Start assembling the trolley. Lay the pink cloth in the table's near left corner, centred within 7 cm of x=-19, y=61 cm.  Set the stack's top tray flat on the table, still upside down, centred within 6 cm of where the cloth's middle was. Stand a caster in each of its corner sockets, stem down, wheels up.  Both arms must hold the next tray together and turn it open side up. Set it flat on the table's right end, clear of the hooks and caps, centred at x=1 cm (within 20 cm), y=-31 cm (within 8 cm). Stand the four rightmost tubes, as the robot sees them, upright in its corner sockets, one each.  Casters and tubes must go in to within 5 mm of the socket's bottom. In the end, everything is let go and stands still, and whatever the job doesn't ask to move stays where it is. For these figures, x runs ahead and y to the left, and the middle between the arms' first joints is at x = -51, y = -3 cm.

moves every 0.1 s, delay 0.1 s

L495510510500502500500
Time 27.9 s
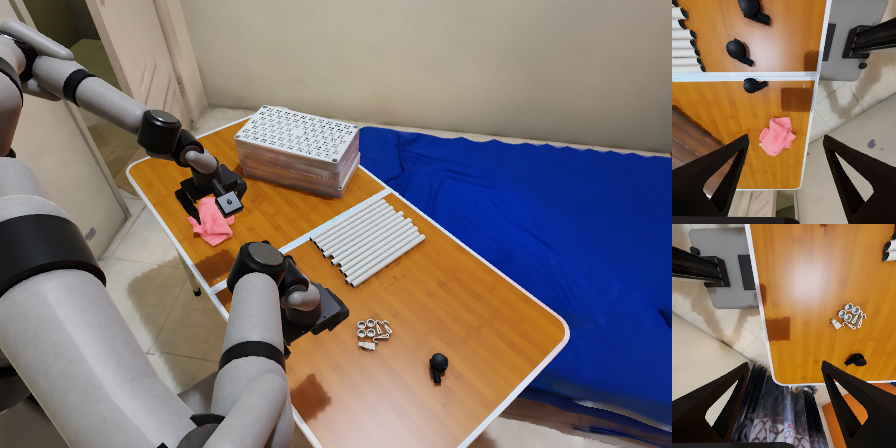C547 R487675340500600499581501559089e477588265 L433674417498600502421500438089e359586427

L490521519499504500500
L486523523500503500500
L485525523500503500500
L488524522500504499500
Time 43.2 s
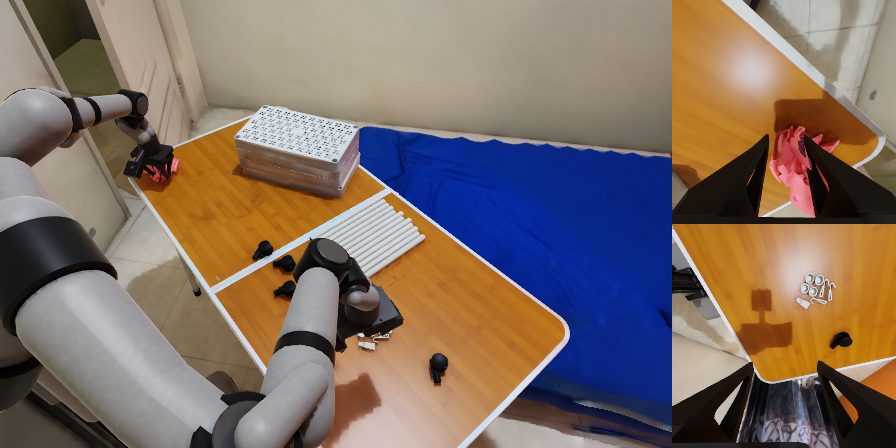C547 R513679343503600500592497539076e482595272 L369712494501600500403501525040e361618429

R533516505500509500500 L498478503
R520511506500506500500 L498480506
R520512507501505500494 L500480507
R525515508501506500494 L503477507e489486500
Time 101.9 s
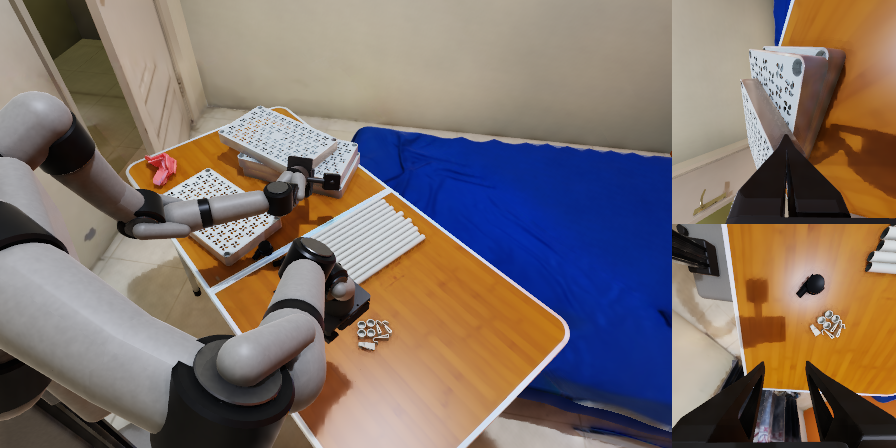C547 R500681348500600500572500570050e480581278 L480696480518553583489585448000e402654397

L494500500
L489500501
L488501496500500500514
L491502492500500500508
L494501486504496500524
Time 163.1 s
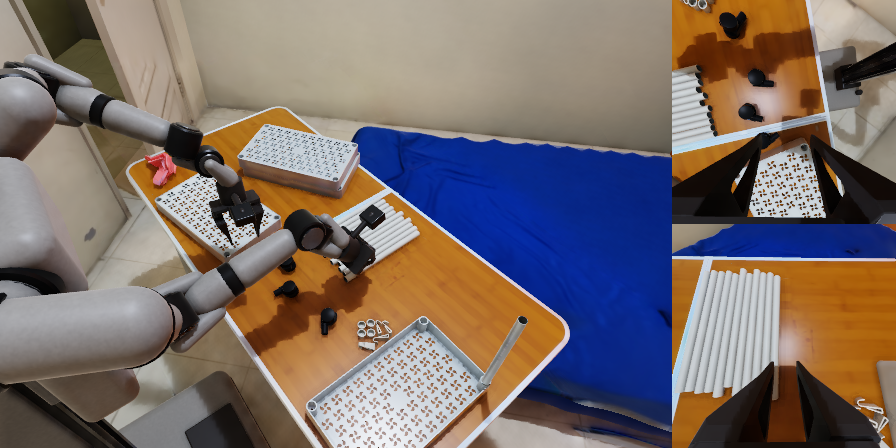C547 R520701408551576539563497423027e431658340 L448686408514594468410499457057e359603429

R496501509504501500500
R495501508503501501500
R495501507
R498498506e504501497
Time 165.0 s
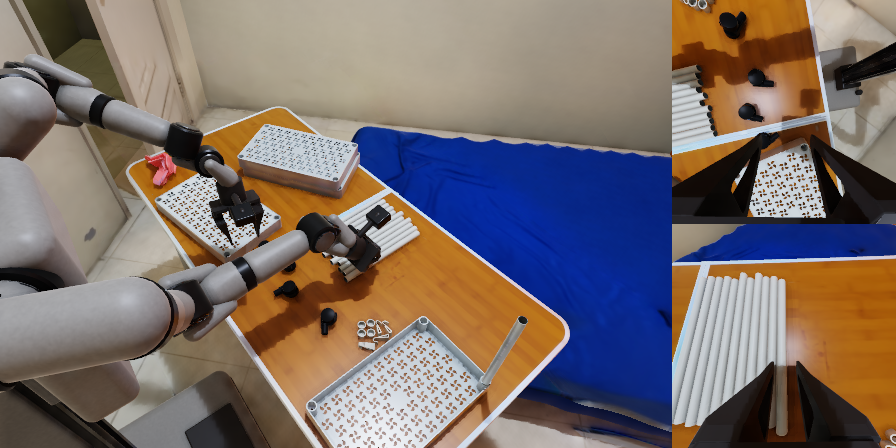C547 R525707416551575541562501422027e438653343 L448686408514594468410499457057e359603429

R512509505
R508510500
R503508500
R501508498
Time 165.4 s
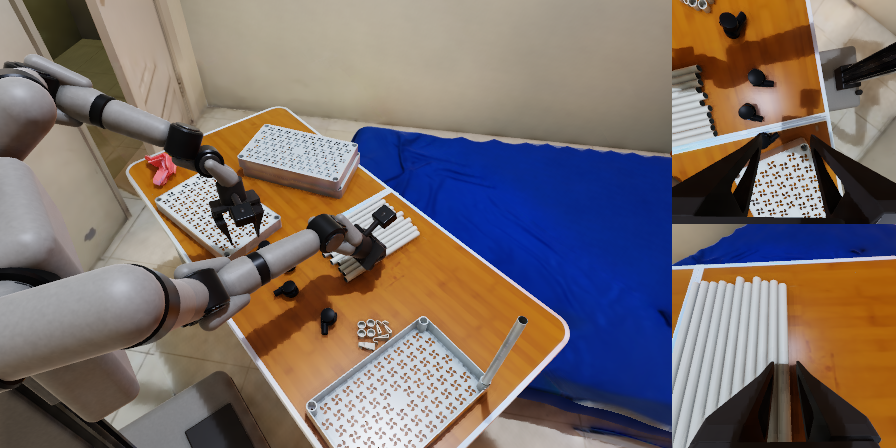C547 R528711419552575541562500421027e444649345 L448686408514594468410499457057e359603429

R502506498
R502507498
R501508497
R500508496e506501496
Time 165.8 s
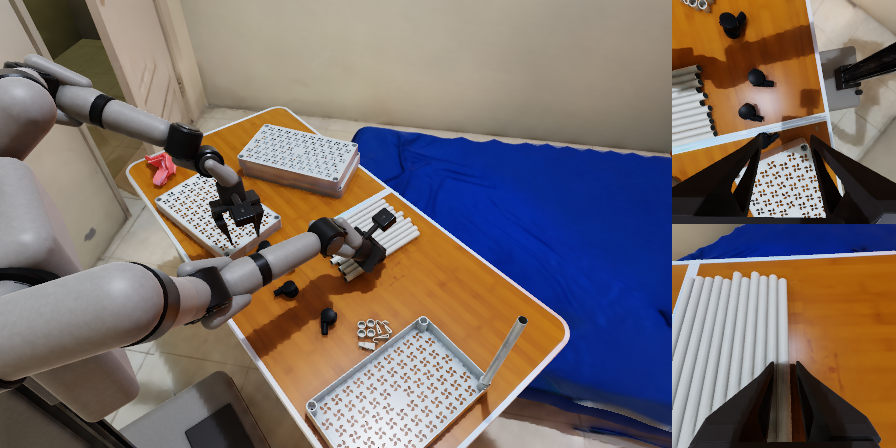C547 R529713419553574541562500421027e446648345 L448686408514594468410499457057e359603429

R501507495e506501495
R502509493
R502510493
R500510494
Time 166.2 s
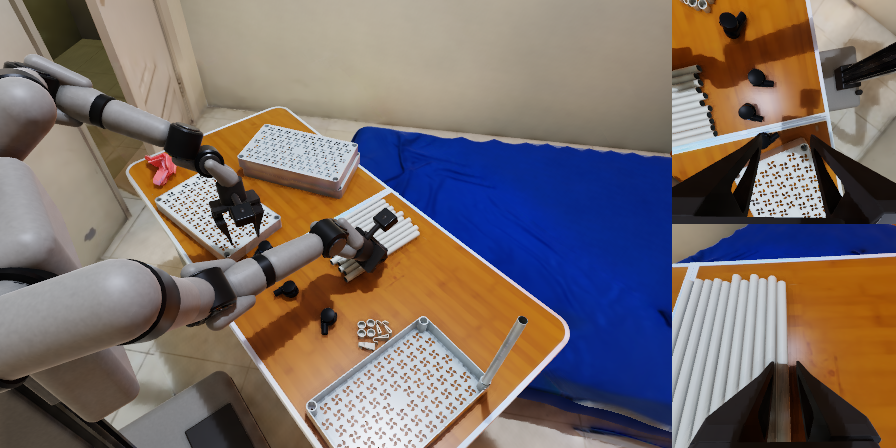C547 R529713420553574542562500421027e447647345 L448686408514594468410499457057e359603429

R499510493
R499509493
R499508493499501501474
R499508493499501501474
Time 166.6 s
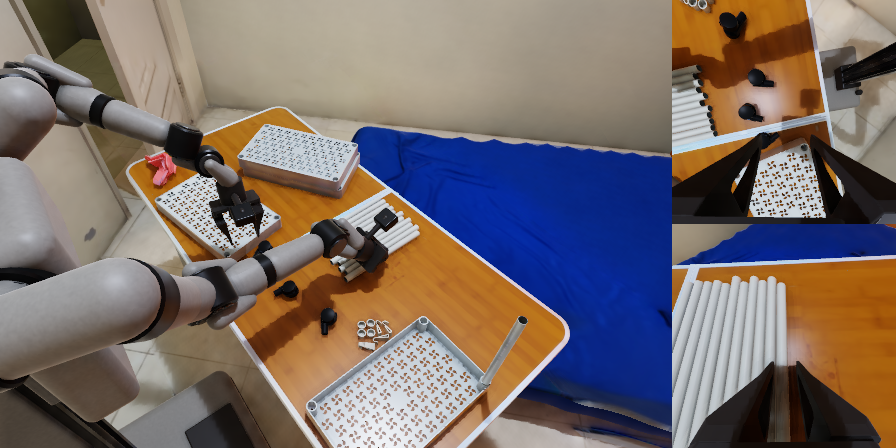C547 R530713420554573542562500421020e448647345 L448686408514594468410499457057e359603429

R499507494499500501487
R496509494
R497509494
R497509494
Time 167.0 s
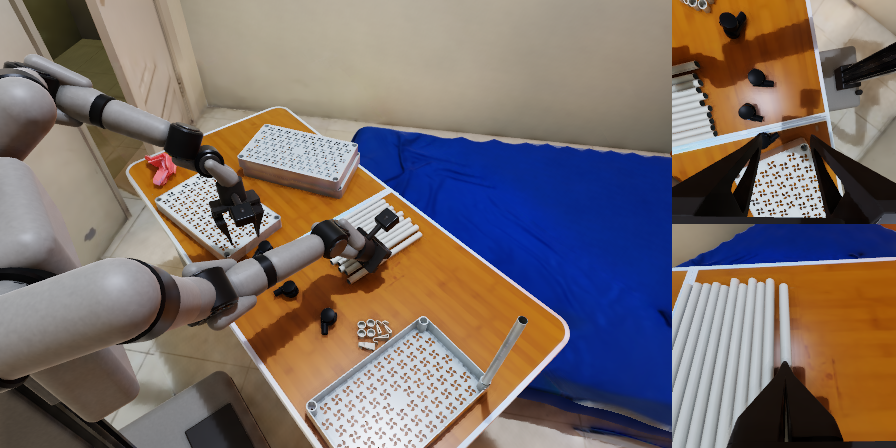C547 R531713419554573542561500421000e448647344 L448686408514594468410499457057e359603429

R497509494
R497508495
R497509494
R497509494
R497508495
R497508495
R497508495
R497508495
R497508495
R497508495
R497508495
R497508495
R497508495
R497499495498500501522
R497489495498500501522
R490479493500500501520
R485469495501500500505
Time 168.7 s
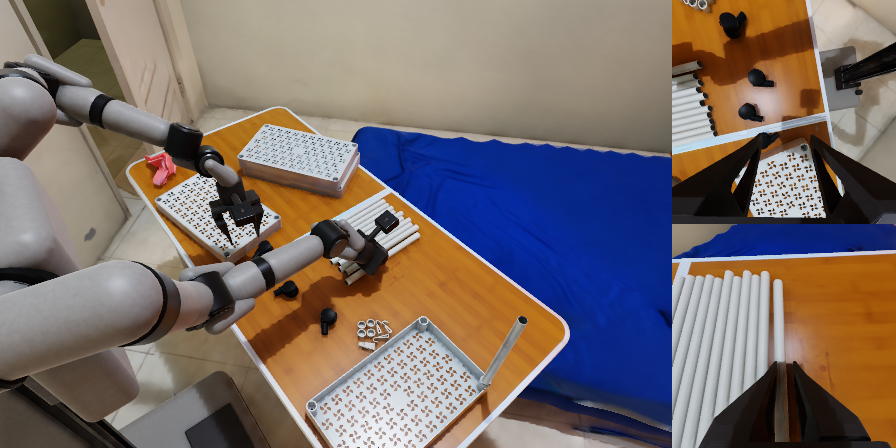C547 R529712416553575539561499421020e445650343 L448686408514594468410499457057e359603429

R477465492503500499505
R471467486
R481482490
R495494496
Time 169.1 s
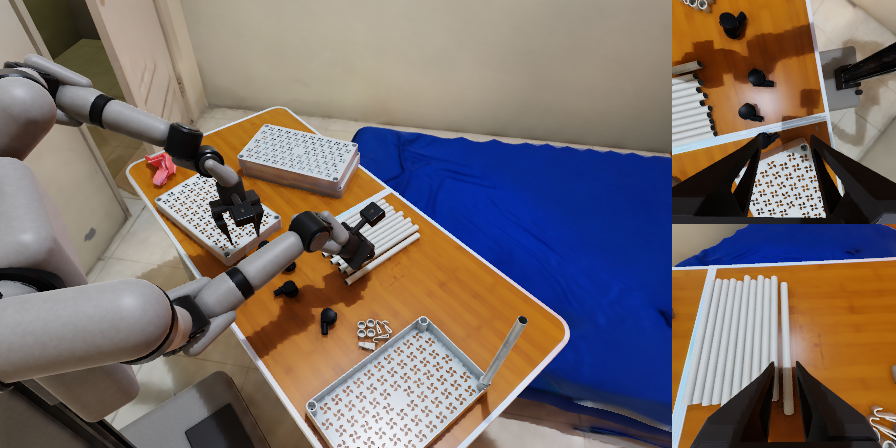C547 R519702411552575541561500421026e436658337 L448686408514594468410499457057e359603429

R503494502
R504489505
R504489505
R505489505
R504491504
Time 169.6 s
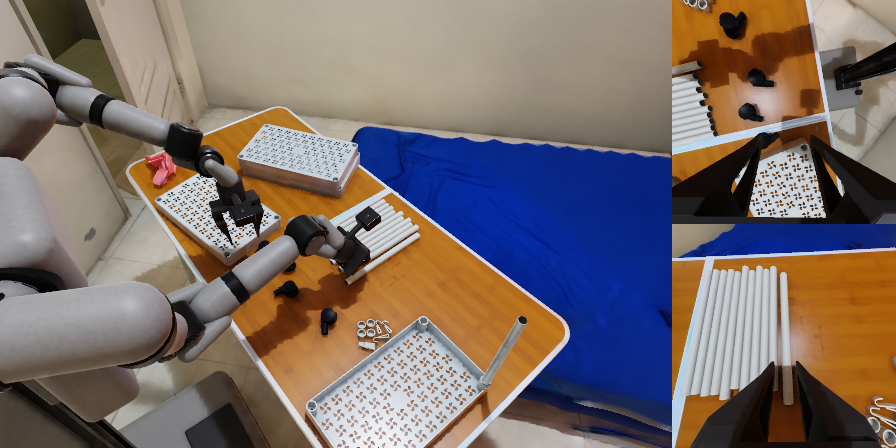C547 R518703410551576540561500421026e434659336 L448686408514594468410499457057e359603429

R502493503
R501495502
R501498501
hold
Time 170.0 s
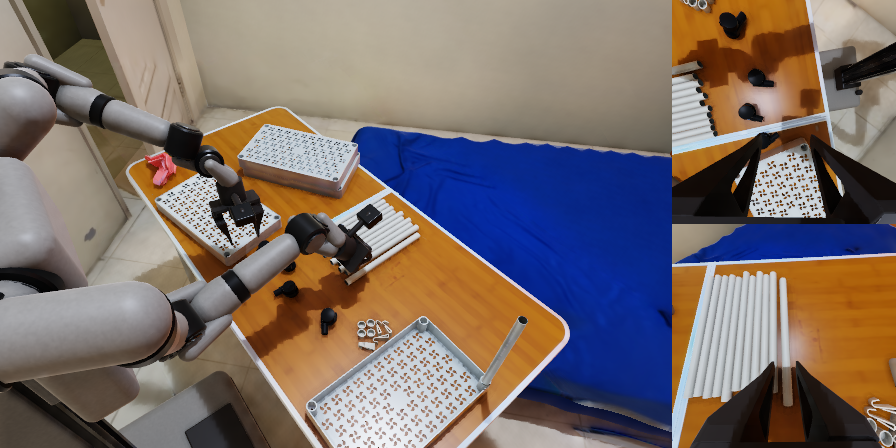C547 R519702410552575540561500421026e434659337 L448686408514594468410499457057e359603429

hold
R511508507
R521516513
R516512509
R513508511
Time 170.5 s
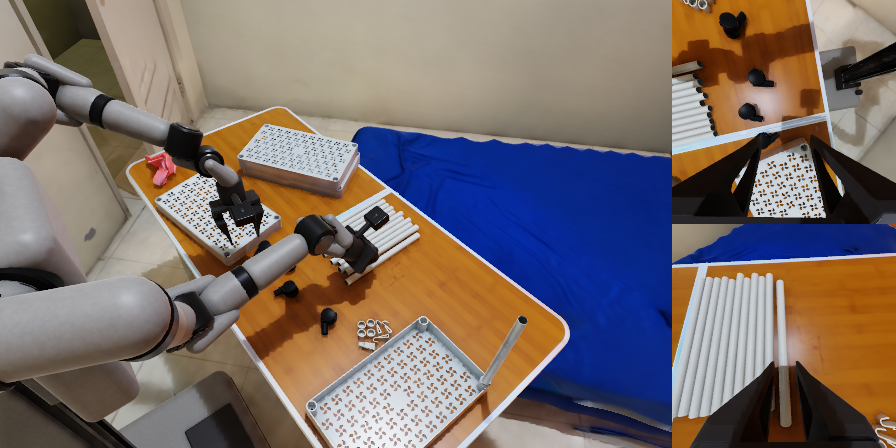C547 R524706412553575539560500420026e438656339 L448686408514594468410499457057e359603429

R515509513
R515512509500498500500
R509511506
R504511504
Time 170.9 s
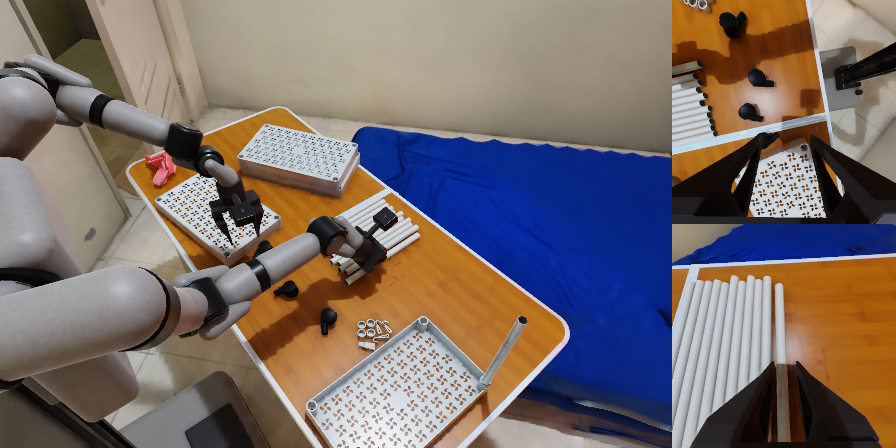C547 R529709416553575541561500421026e444651342 L448686408514594468410499457057e359603429

R502509501
R500508500
R501506500
R501508499
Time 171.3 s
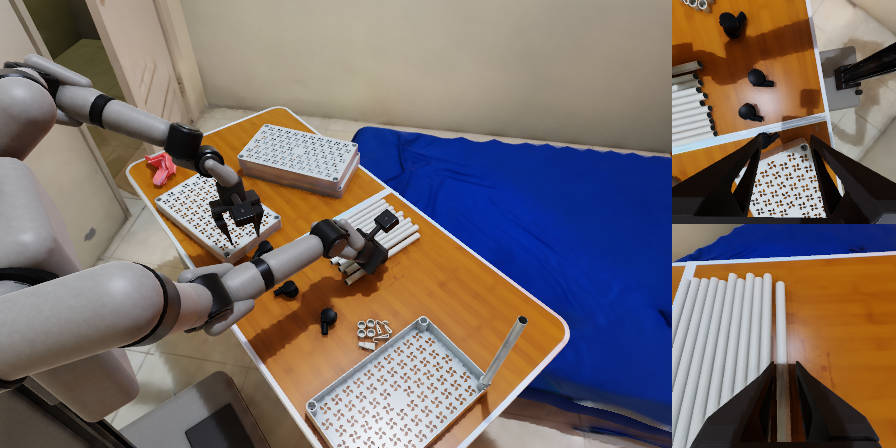C547 R529712417552574541561501421026e446649343 L448686408514594468410499457057e359603429

R501509497
R501507498
R501506497
R502506496
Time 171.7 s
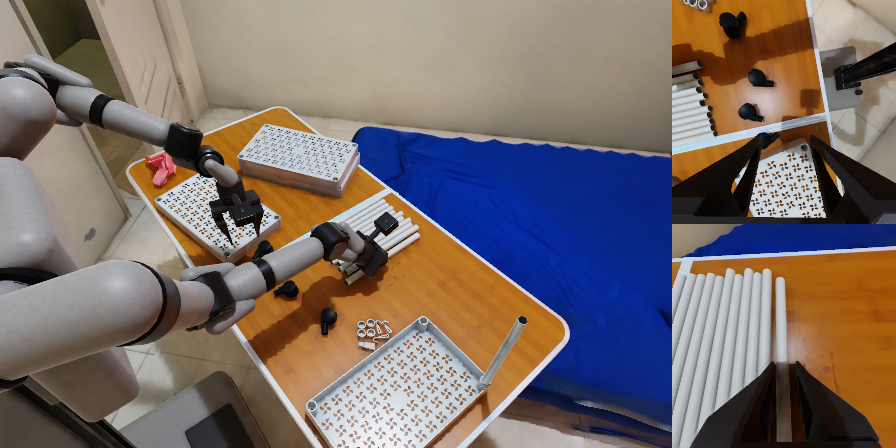C547 R530714417552574541561501421026e447649343 L448686408514594468410499457057e359603429

R502507495
R502507496
R501505497
R501503497
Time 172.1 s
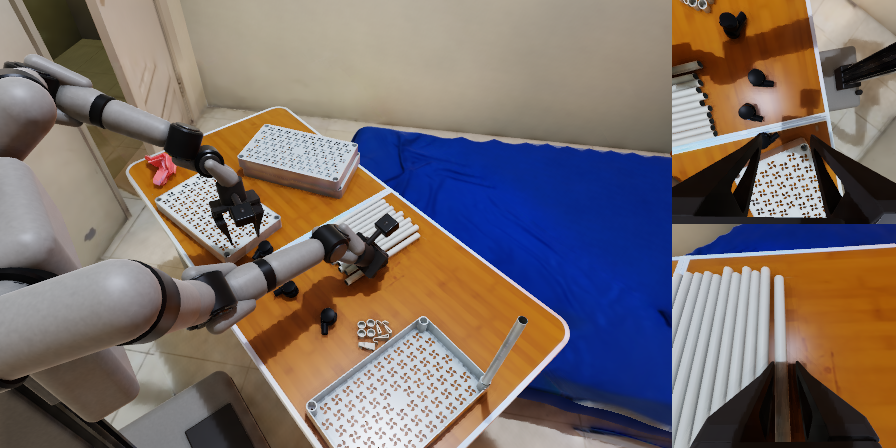C547 R530716417552574541561501421026e448648343 L448686408514594468410499457057e359603429

R501503497499499500475
R500503497499499500475
R501503497499499500487
R501503497499500500487
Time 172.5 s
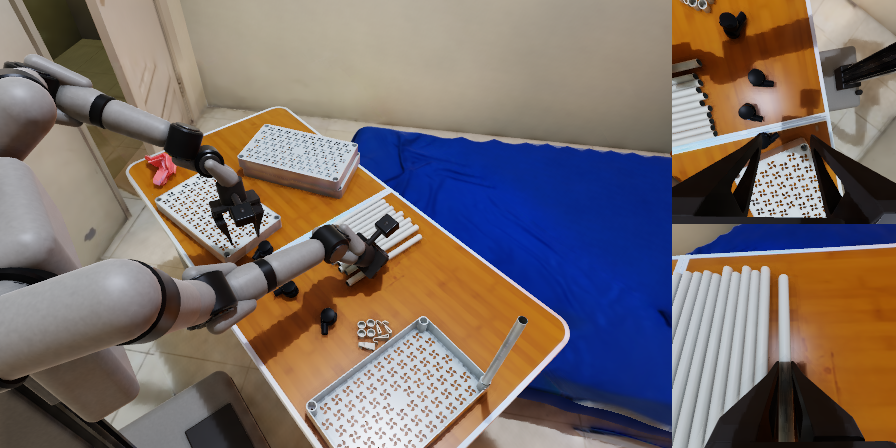C547 R530716417552574542562501421014e448648343 L448686408514594468410499457057e359603429

R500502498499500500487
R499502498
R499502499
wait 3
R500486499
R501471499
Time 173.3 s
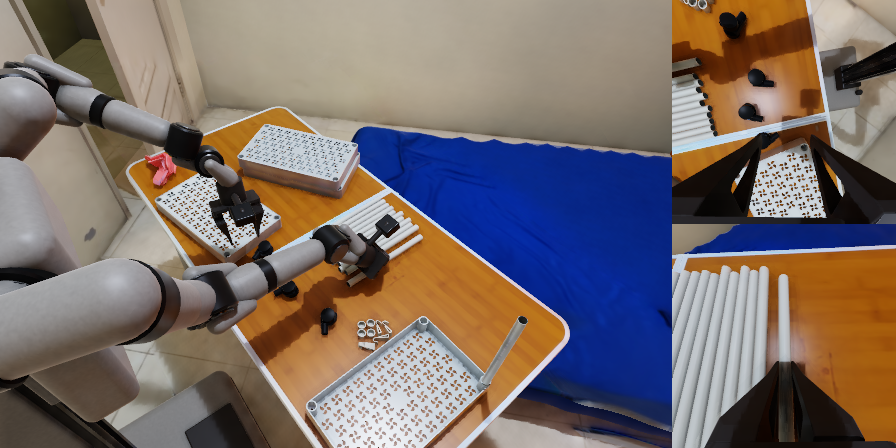C547 R530715416552575541562500421014e448648343 L448686408514594468410499457057e359603429

R505465496496493498490
R506472492492486498490
R511479484489484497490
R514481483489485497490
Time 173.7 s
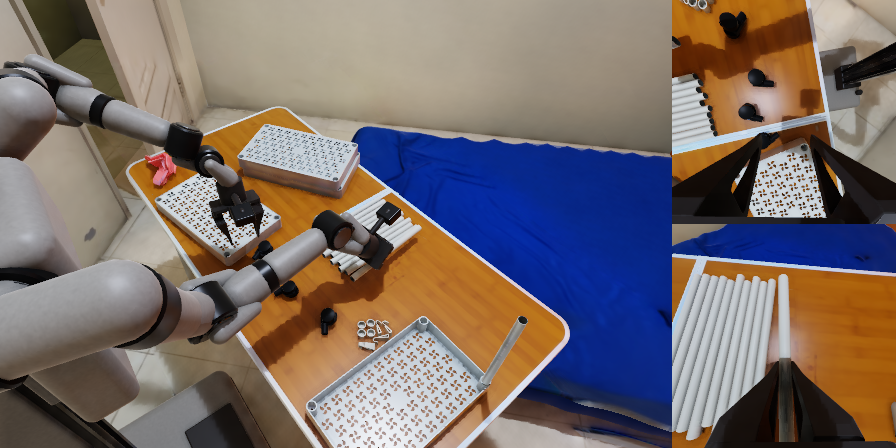C547 R531705414548578541571493430014e449651339 L448686408514594468410499457057e359603429

R513479486489484496490
R512477488490484496490
R513477487490484496490
R513478485489485496490
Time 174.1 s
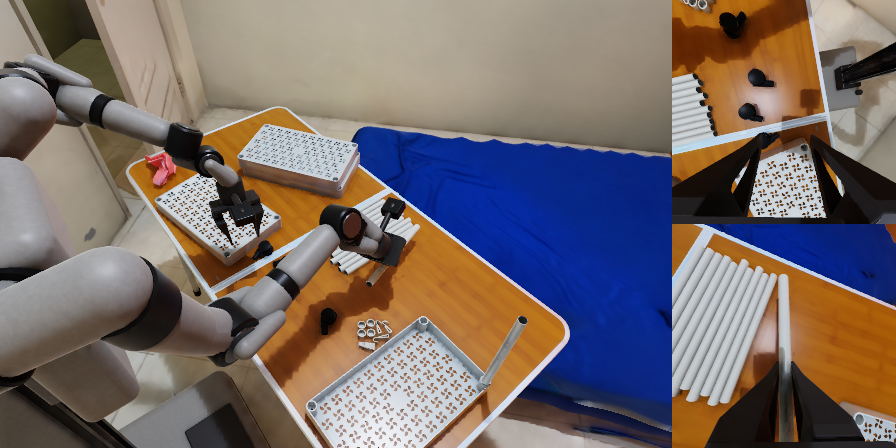C547 R535699408541582539584482450014e459649329 L448686408514594468410499457057e359603429

R513478485489484496490
R513477486489484496490
R513477485489484497490
R512478486490484497490
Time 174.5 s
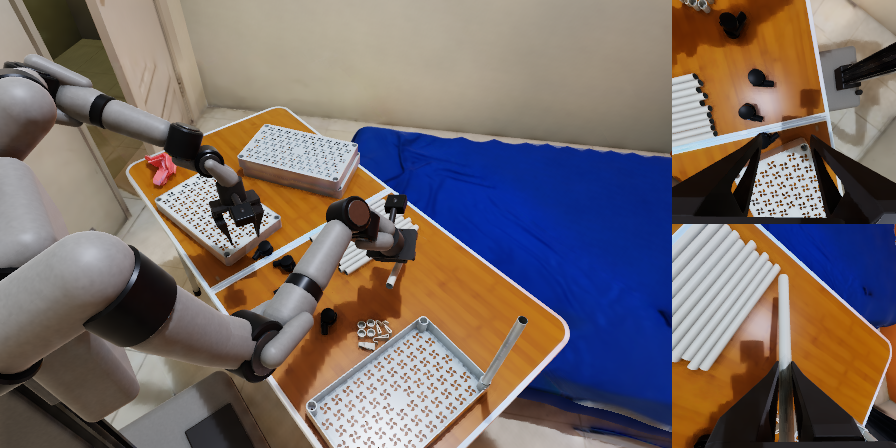C547 R539692402536587534592472474014e471642320 L448686408514594468410499457057e359603429

R512478487490484497490
R510480488490484497490
R509480489490484497490
R510483487489484497490
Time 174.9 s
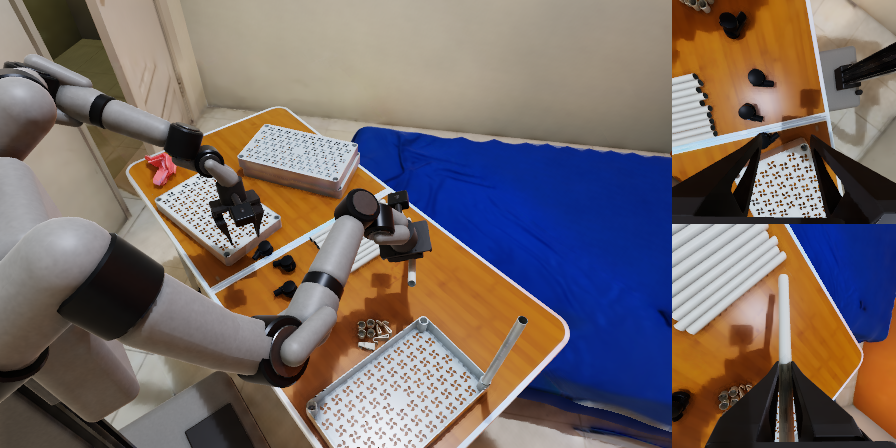C547 R542685396532590528594466499014e480631313 L448686408514594468410499457057e359603429

R511485486489484497490
R511484486489484497490
R511485486489484497490
R510487487489484497490
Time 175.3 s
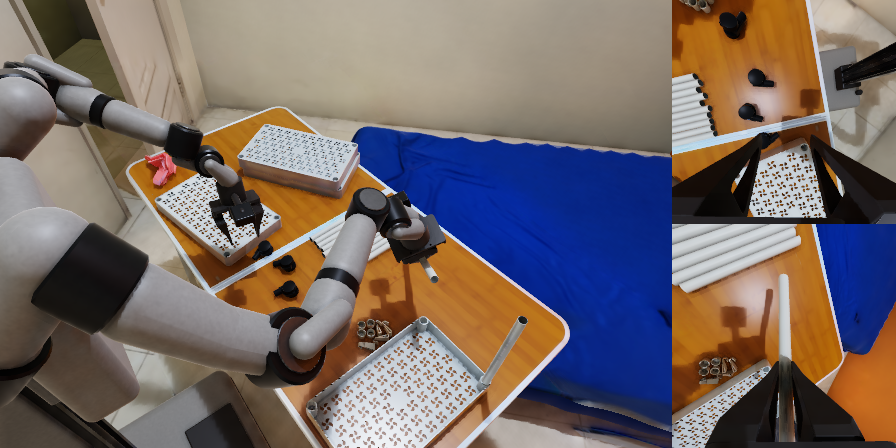C547 R546680390530593521590465526014e485620309 L448686408514594468410499457057e359603429

R510489486489484497490
R509490486489484497490
R509491486489484498490
R509492486488484498490e503480497
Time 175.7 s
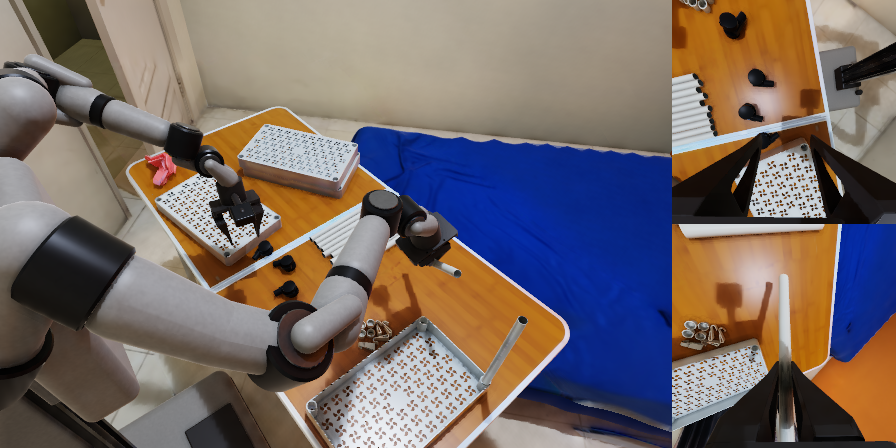C547 R550676385529595514580468551014e487612305 L448686408514594468410499457057e359603429

R509494486488484497490
R509494487489484497490
R509495487489484498490
R509497486489484498490
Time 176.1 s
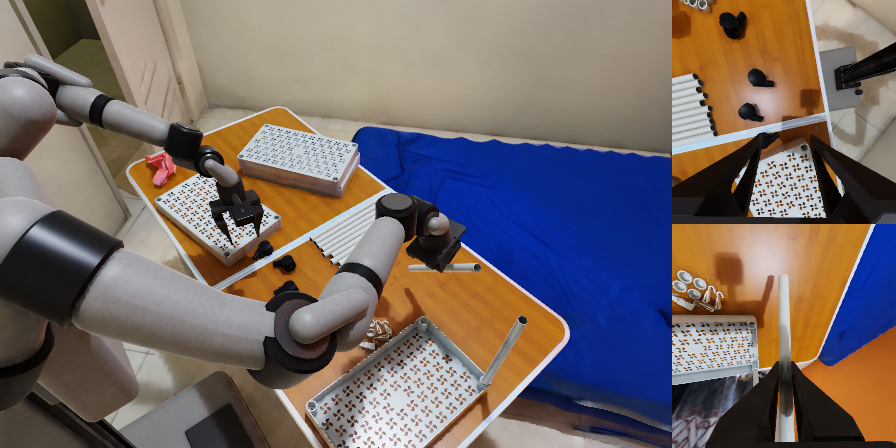C547 R554674379530595505565475572014e488606304 L448686408514594468410499457057e359603429

R508499487489484497490
R507500487489484498490
R506501488489486498490
R506501490491488498490
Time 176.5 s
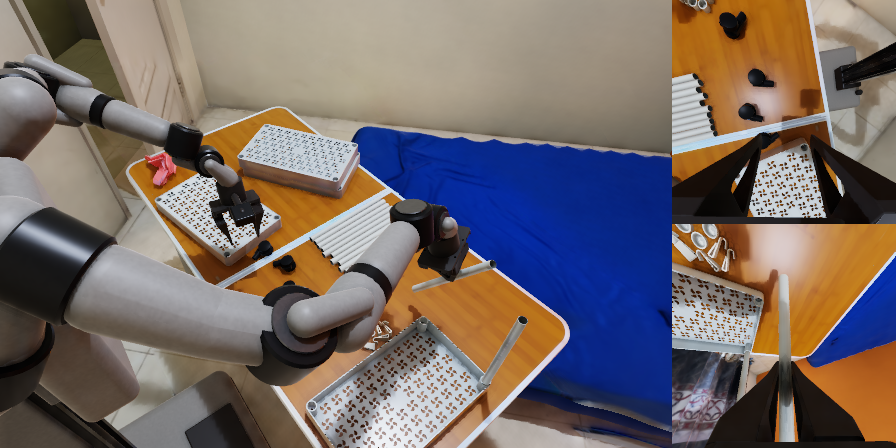C547 R558674373533594498547485587014e488603304 L448686408514594468410499457057e359603429

R504501494493489499490
R501501498496494499490
R500500501497495499490
R499500503497494499490
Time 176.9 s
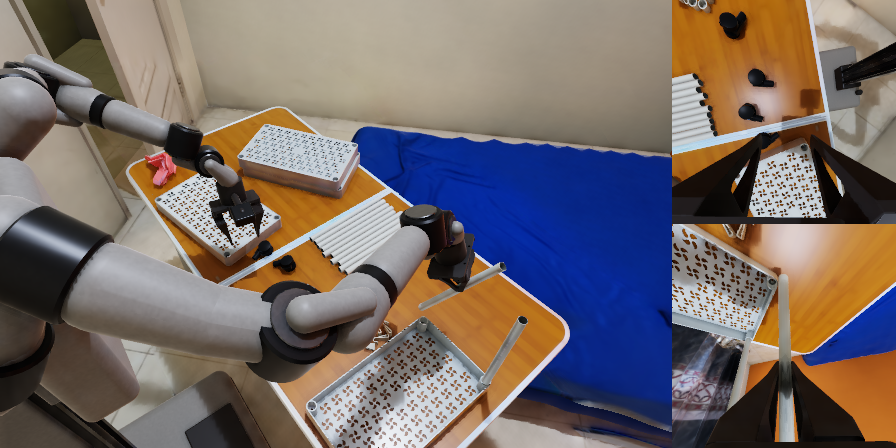C547 R560675368536593492536494593014e488601304 L448686408514594468410499457057e359603429

R500500502497493500490
R500501502497494500490
R500501503498494499490
R500500504498493499490
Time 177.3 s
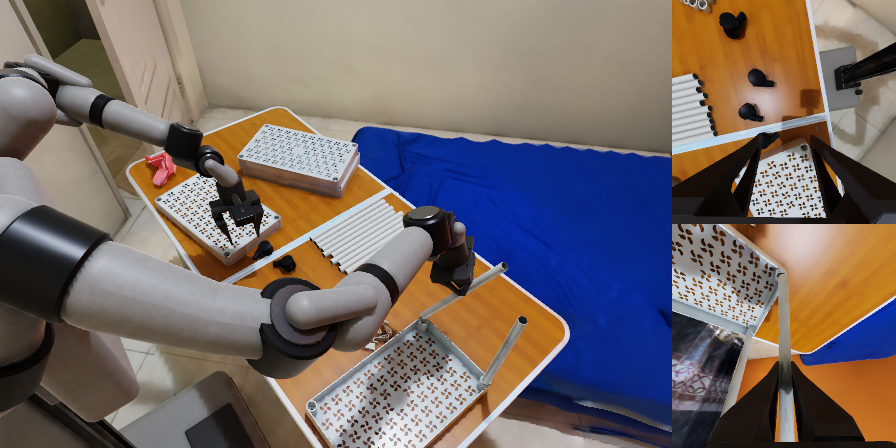C547 R561676366536593490530499595014e488601305 L448686408514594468410499457058e359603429

R500499504499495499490
R499500504
R498499506
R498500506
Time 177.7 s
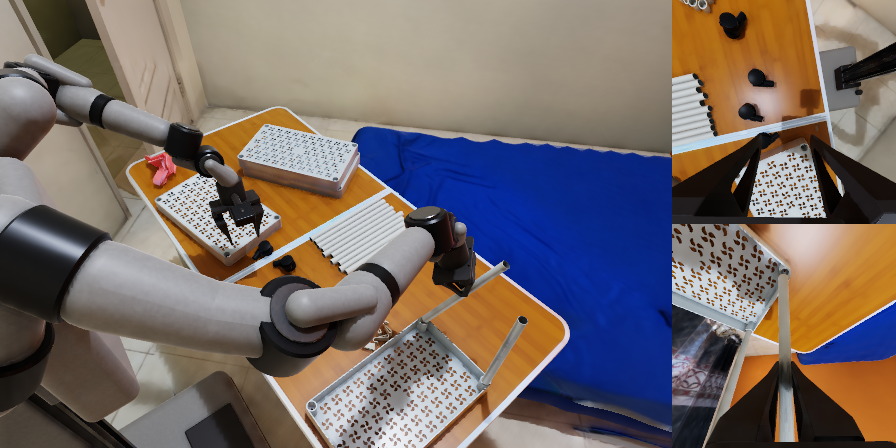C547 R562676366538592489527500596014e488601305 L448686408514594468410499457058e359603429

R498499506
R497499506
R497499505
R498500504
R499500502
hold
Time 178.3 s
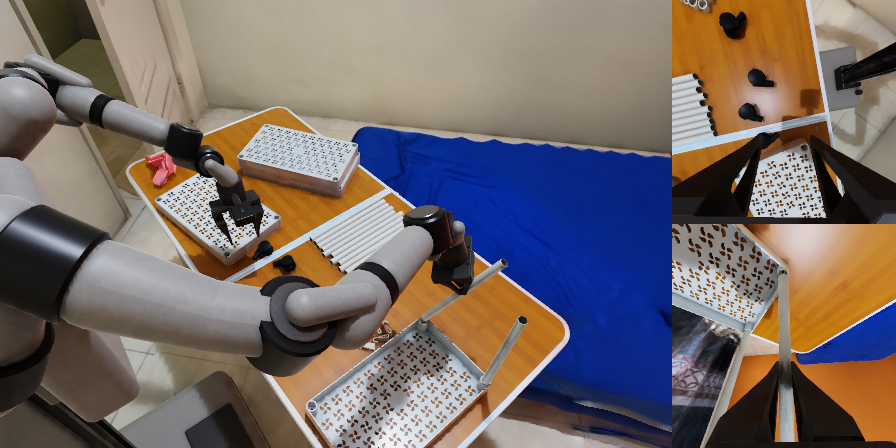C547 R561676367538592490525500597014e488601305 L448686408514594468410499457058e359603429

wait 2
R501502499
R501504499
R501506499
R501504498
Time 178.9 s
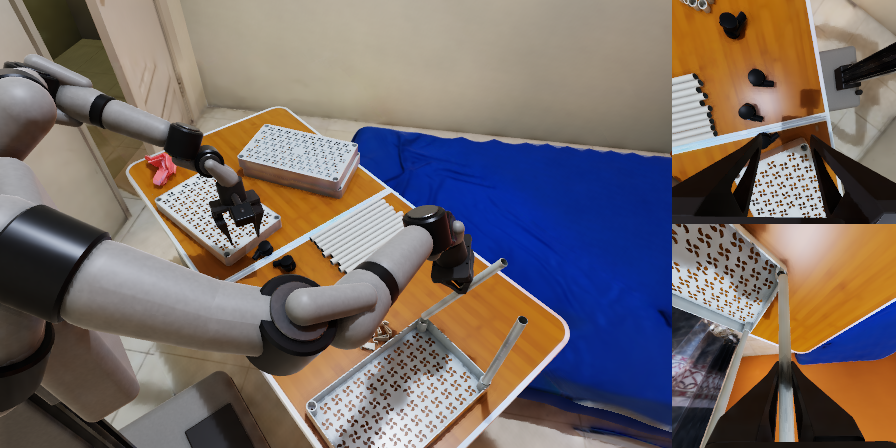C547 R562676367538592491525499597014e488601305 L448686408514594468410499457058e359603429

R500502499
hold
R500502498
R500502498
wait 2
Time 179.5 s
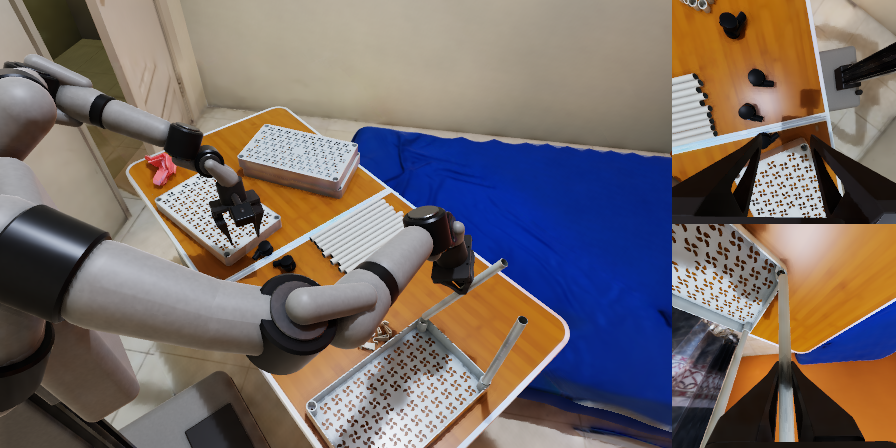C547 R562676367538592491525499597014e488601306 L448686408514594468410499457058e359603429

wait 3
R500502499
R500503498
R500503497
R501501498
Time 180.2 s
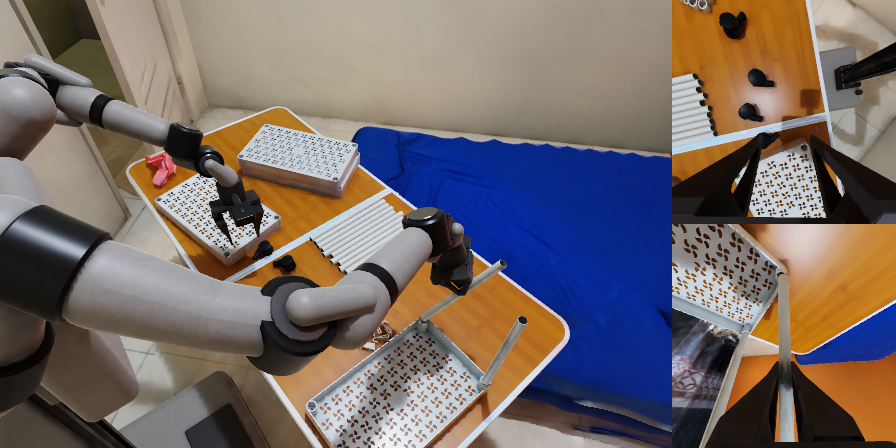C547 R561677367538592491525499597014e488601306 L448686408514594468410499457058e359603429

R501500498
R501500498
R501500498
R501500498
R501500498
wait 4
R500502499
R500505499
R500506499
R500507498
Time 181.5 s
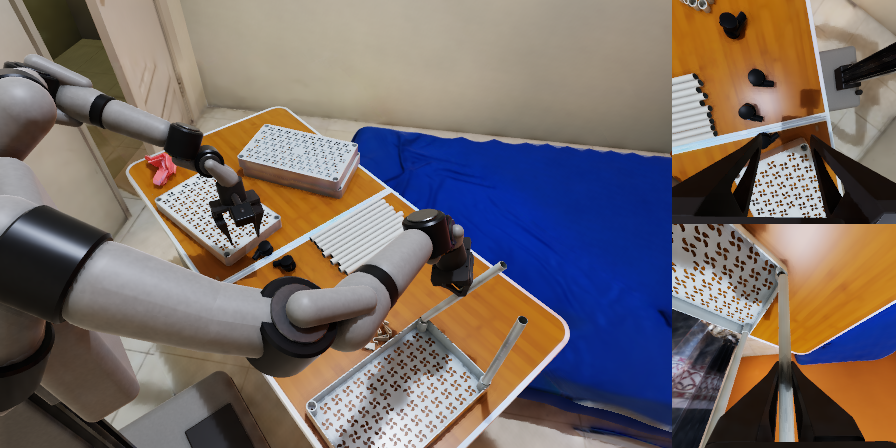C547 R562678366538592491525499597014e488602305 L448686408514594468410499457058e359603429

R499506500
R499506500
R499505500
R501504500
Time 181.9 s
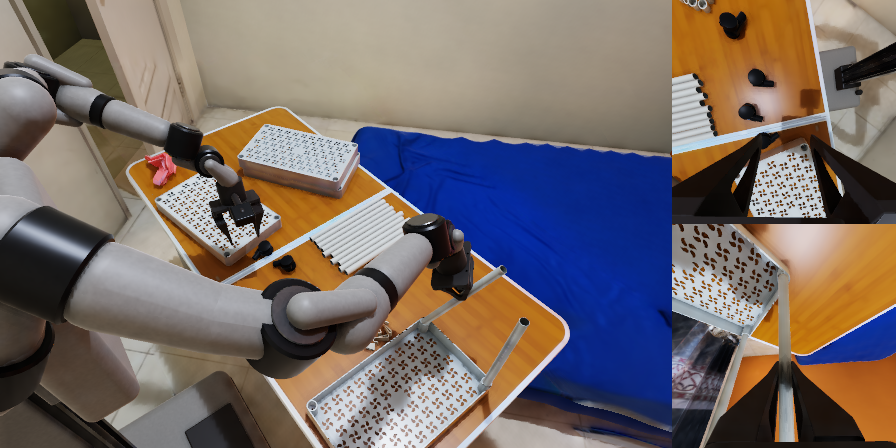C547 R562679366539592491525499597014e488602305 L448686408514594468410499457058e359603429

R496502501498500496490
R491500502497500491490
R483499504496499488490
R482499503496500488490
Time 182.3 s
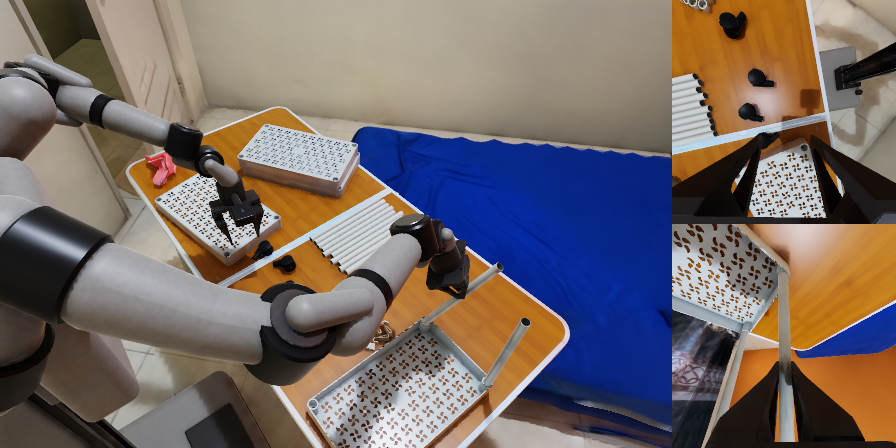C547 R561678367547588489525498597014e488602303 L448686408514594468410499457058e359603429

R483500503496500490490
R486501502497500492490
R487502503497500493490
R487502503497500493490
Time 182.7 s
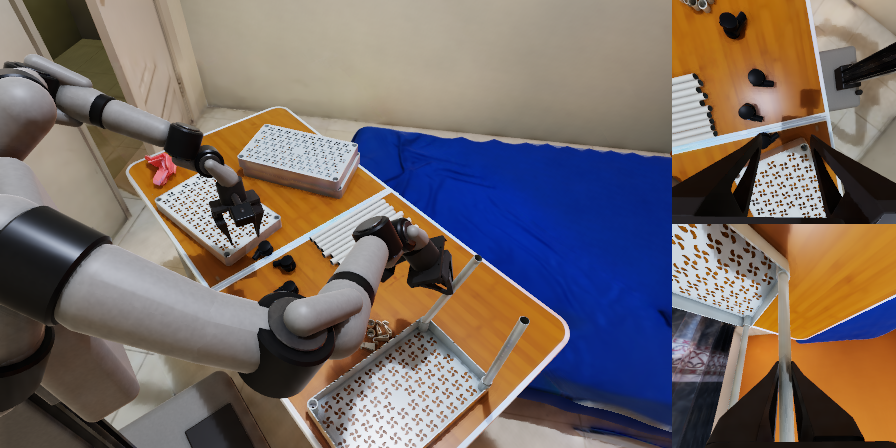C547 R556677368560579486525498597014e487602301 L448686408514594468410499457058e359603429

R488503502497500493490
R489503501497500494490
R491503501498500496490
R494503501
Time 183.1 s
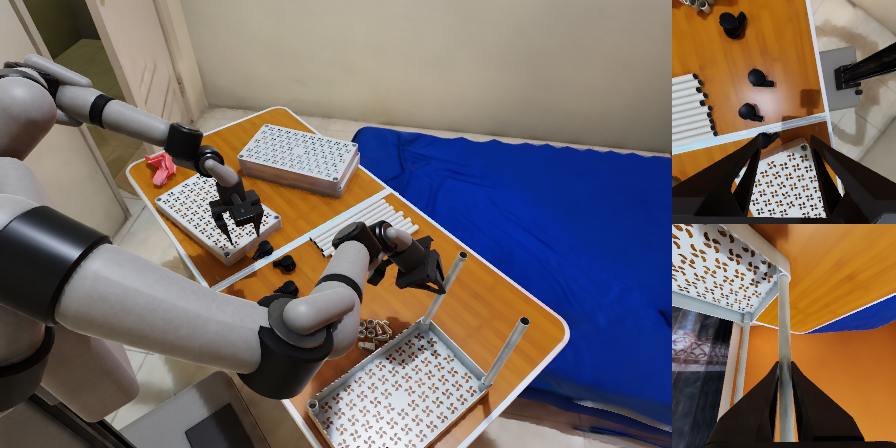C547 R553678369567572484524499597014e487603301 L448686408514594468410499457058e359603429

R494503501499501498490
R493502502498501497490
R491503503498500497490
R491503503498500497490
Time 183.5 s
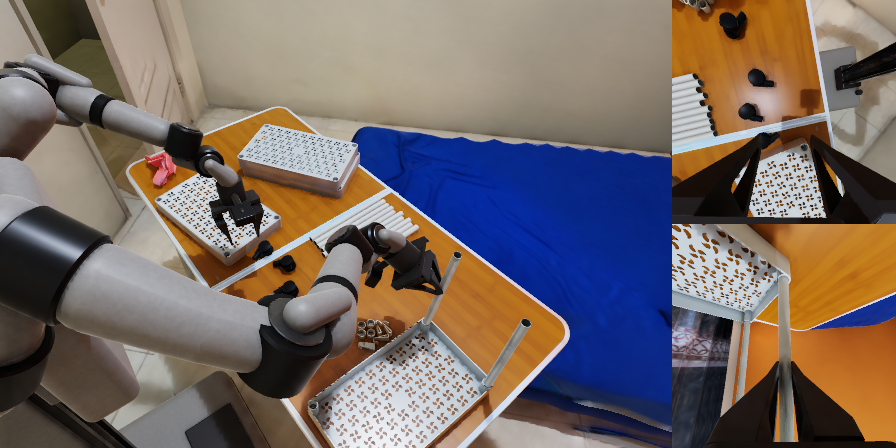C547 R551678369571569483525499597014e487603301 L448686408514594468410499457058e359603429

R493503502
R494502503
R496501502
R496501502
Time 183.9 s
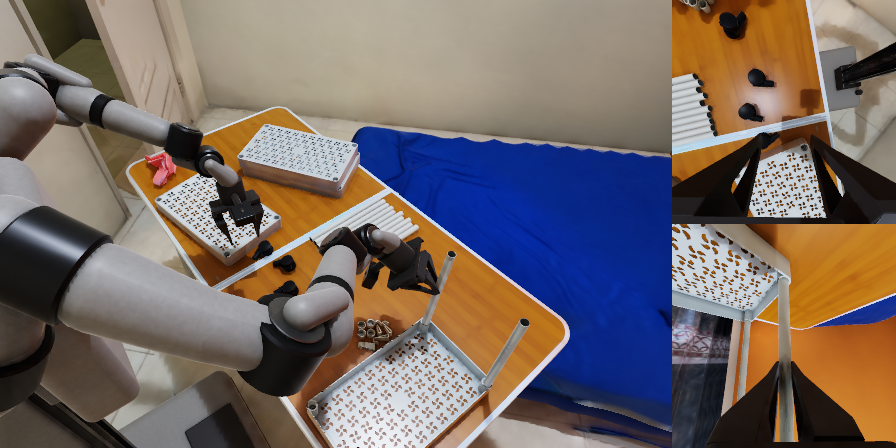C547 R550679369572567482525499597014e486604302 L448686408514594468410499457058e359603429

R496501502
R497501502
R497501501
hold
hold
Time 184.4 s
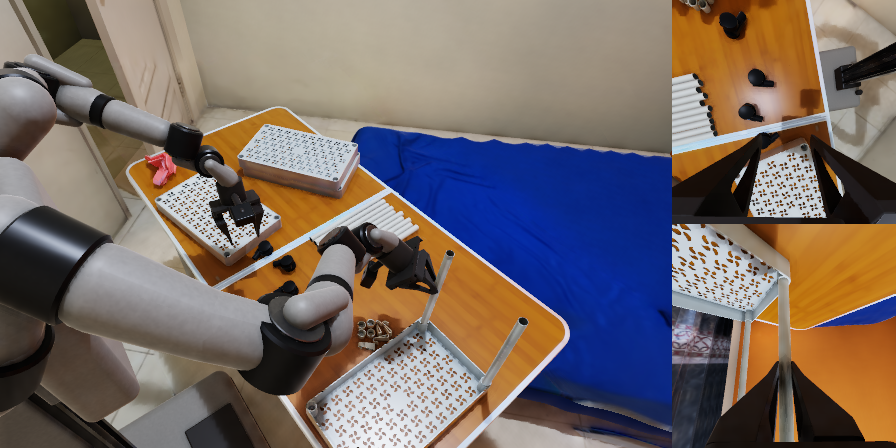C547 R549679369572567482525500597014e486604302 L448686408514594468410499457058e359603429

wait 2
R501502499
R501504500
R500505500
R501505500
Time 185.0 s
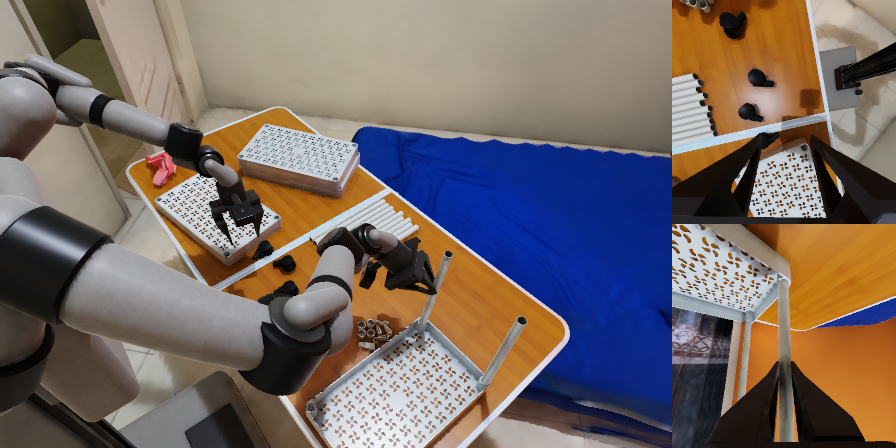C547 R549680370571568482525500597014e486604302 L448686408514594468410499457058e359603429

R502505500
R502503500
R501503500
R500503500501500500523
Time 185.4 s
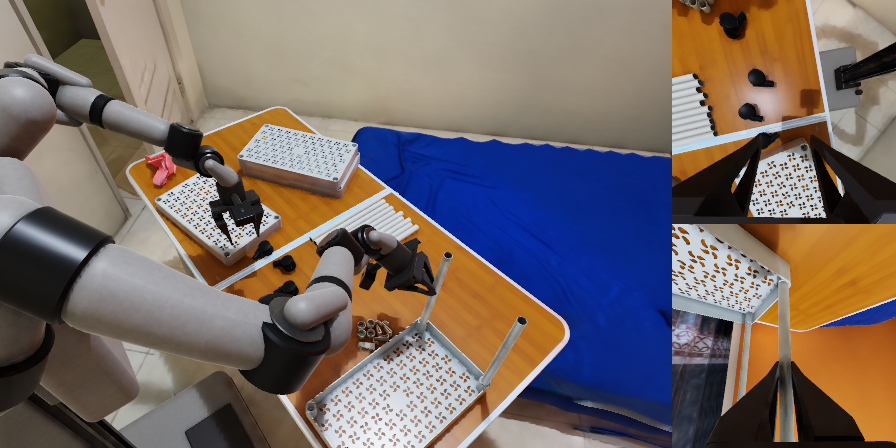C547 R549680370572567481525500597014e486605303 L448686408514594468410499457058e359603429

R501503499501500500523
R500503500500499500520
hold
R502499500
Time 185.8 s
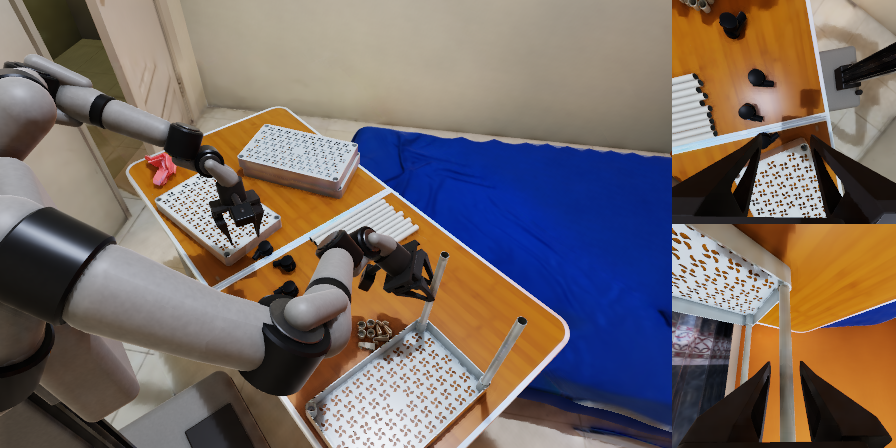C547 R549681369571567481525500597035e486606303 L448686408514594468410499457058e359603429

hold
hold
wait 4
R487493504502501502500
R474487508504503505500
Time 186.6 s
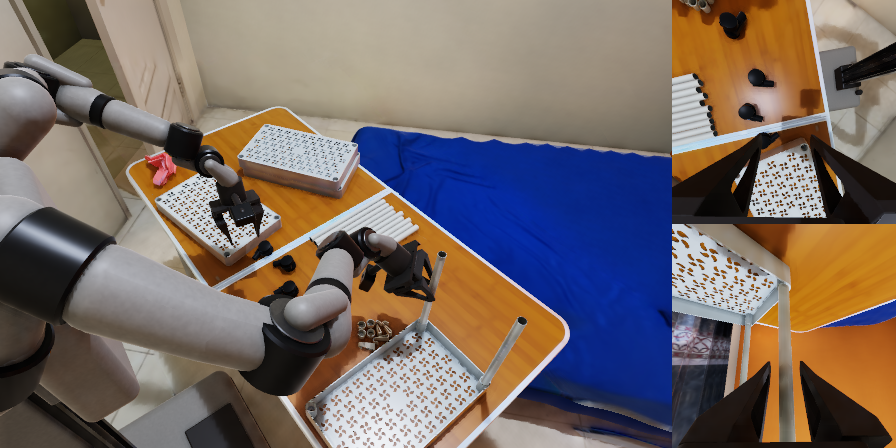C547 R548681370572567482525499597035e486605303 L448686408514594468410499457058e359603429

R467484510504503507500
R477489510508508506500
R484498508512513505500
R488506509514515505500
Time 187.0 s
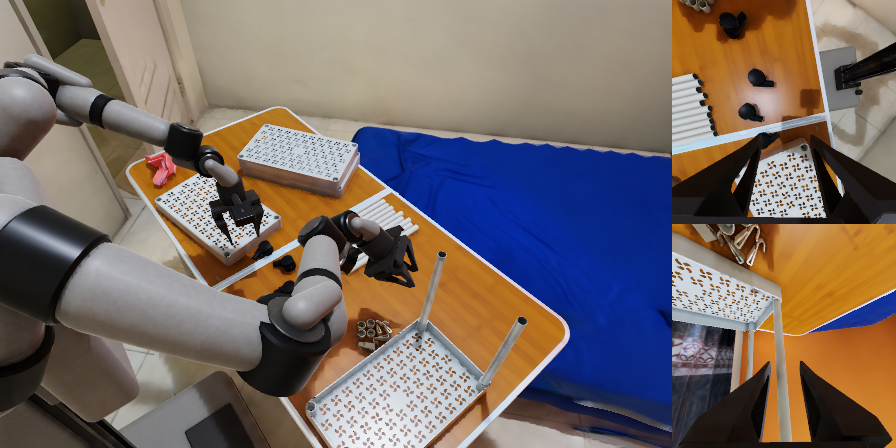C547 R539676374567573485531491595035e486604302 L448686408514594468410499457058e359603429

R485511513514514506500
R486511514514514506500e498513512
R488510513514514506500e498512512
R491508514515514505500
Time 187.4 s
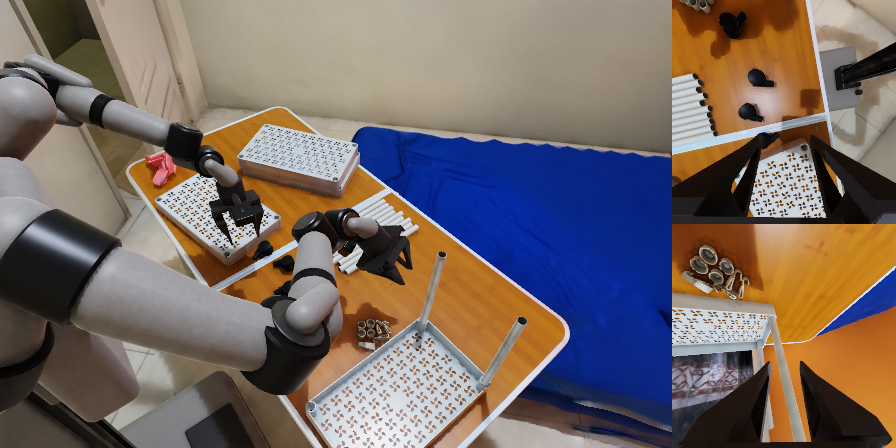C547 R535679378560579487550476583035e486609304 L448686408514594468410499457058e359603429

R491509513515514505500
R490510513515514505500
R489512512514514505500
R490511513514514505500
